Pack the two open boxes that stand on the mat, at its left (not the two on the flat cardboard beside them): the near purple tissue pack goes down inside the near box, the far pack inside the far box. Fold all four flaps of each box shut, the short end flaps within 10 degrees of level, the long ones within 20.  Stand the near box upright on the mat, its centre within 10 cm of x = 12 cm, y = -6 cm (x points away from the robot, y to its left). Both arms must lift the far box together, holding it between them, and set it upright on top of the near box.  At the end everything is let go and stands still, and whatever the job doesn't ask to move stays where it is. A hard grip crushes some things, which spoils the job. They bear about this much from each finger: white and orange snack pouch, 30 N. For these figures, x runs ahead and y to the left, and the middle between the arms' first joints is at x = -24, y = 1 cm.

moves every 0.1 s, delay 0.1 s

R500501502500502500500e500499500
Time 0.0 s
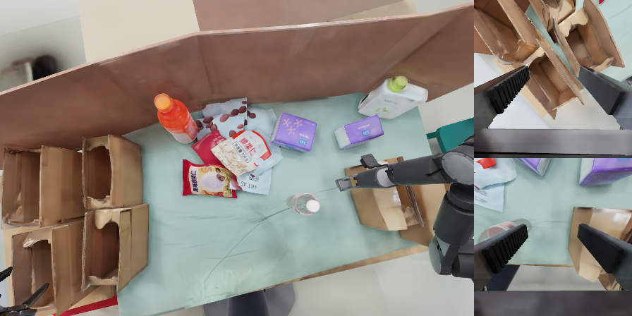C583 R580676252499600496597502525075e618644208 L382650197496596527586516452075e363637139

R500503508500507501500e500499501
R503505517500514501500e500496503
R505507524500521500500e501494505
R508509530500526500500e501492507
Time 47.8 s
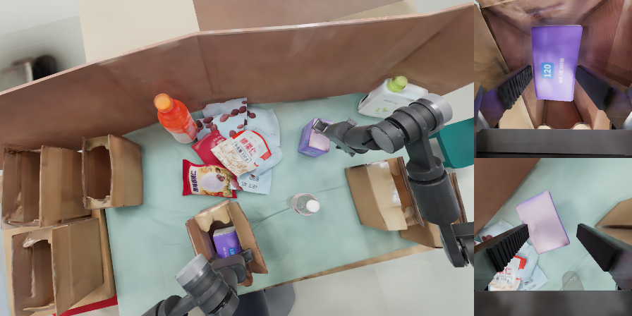C583 R570689285509598520581504442073e617634216 L493697197500600500403500477068e429642160

R499501500500495499500 L500486501e497490509
R499500500500495498500 L498486502
R499500501501495498500 L500485501
R498500500501496499500 L501487501
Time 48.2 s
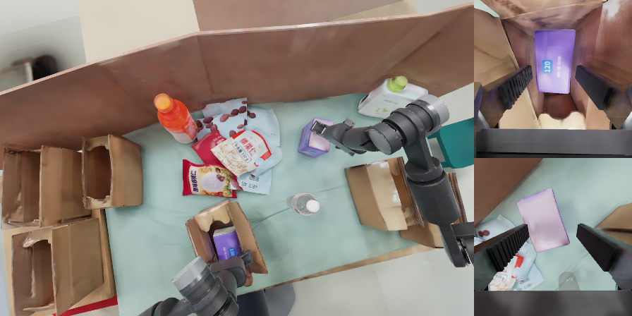C583 R569689285509597520585503448073e617634216 L493691197500600500403500477068e428639162

R499501500500496499500 L501488501
R499500500500495499500 L500487500
R499500500501496499500 L500486500e497488509
R499500501501496499500 L501486501e496487510
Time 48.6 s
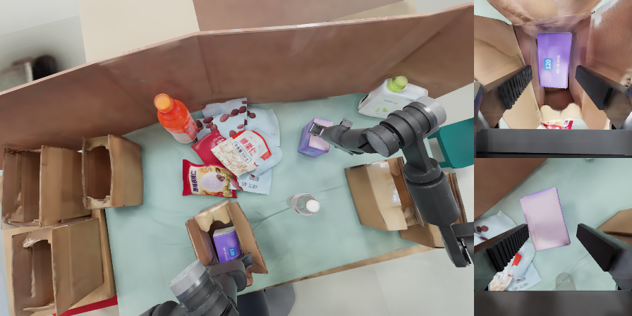C583 R568689285509597522588503453073e617633216 L493685196500600499403500476068e429636165

R499501500500495499500 L499486503
R499500500500496499500 L500487501
R499500500500496499500 L500489500
R499500501501496500500 L500490500
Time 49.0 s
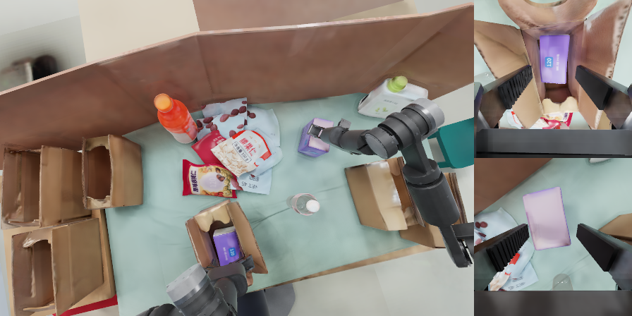C583 R568690285508597522591502459073e618633216 L493680197500600500403500477068e428632168

R500500501501497500500 L501491501e497490507
L501495501e495491507
R500501500500498499500 L498495502
R499501500500497499500 L499494500
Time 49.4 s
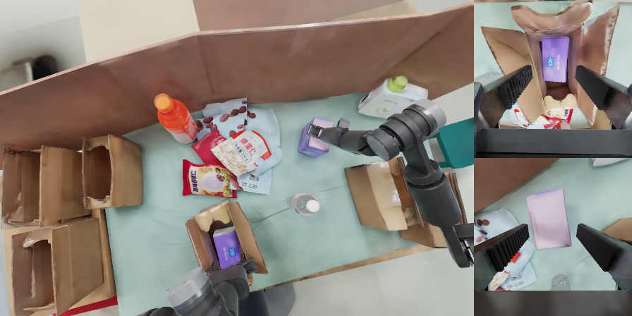C583 R567689286508597524592502462073e619633216 L493677197500600500403500477068e428629169

R499500500500497499500 L500494500
R499500500500497499500 L500494500
R499500500500497499500 L501494500
R499500500500497499500 L501495500e496491506
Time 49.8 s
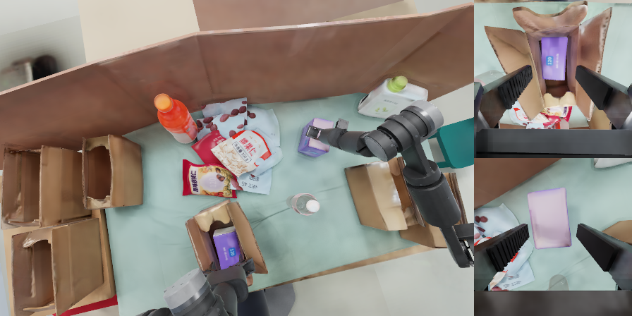C583 R567689285508597524594501465073e619633216 L493675197500600500403500477068e428628170

R499500500501497500500 L500496500e495491506
L498496503
R500501500500498499500 L500497501
L500497500
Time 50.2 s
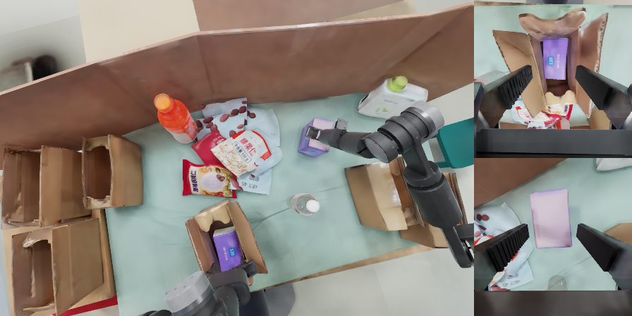C583 R567689286507597525595501468073e619633216 L494673197500600500403500477068e427625172

R499500500500498499500 L500497500
L500497500
R500500500500498500500 L500498500
R499500500 L500498500e496493504
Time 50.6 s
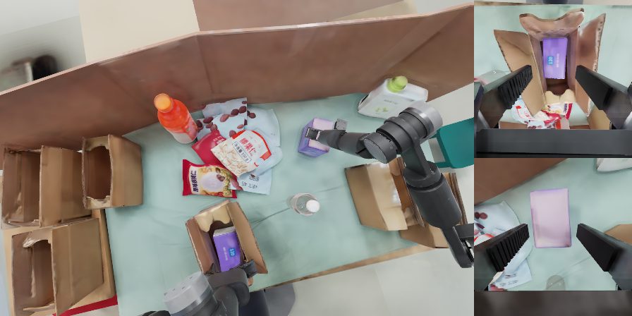C583 R566689285507597525595501470073e619633216 L493672197500600500403500477068e427624172

L500498500e496493504
R499500500500498499500 L499497501
L500497501
R499500501500498500500 L500498500
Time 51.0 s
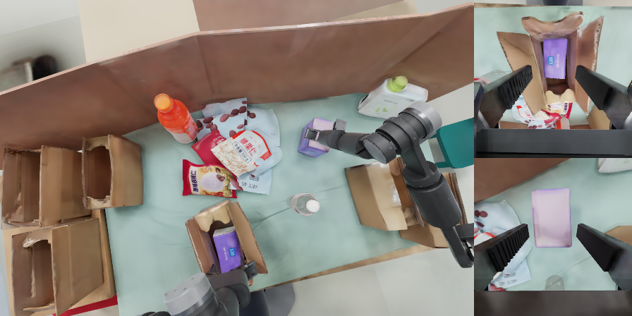C583 R566689285507597525596500471073e619633216 L494671197500600500403500477068e426623173

L500498500
R500500500500498500500 L500498500
L500498500
hold
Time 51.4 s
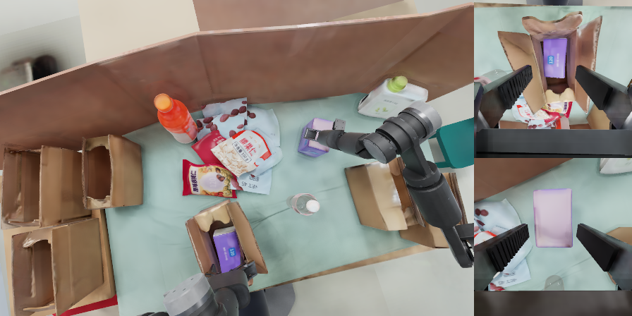C583 R566689286507597525596500473073e619633216 L493670197500600500403500477068e426622173

hold
hold
hold
R501503501 L502500494500499499494
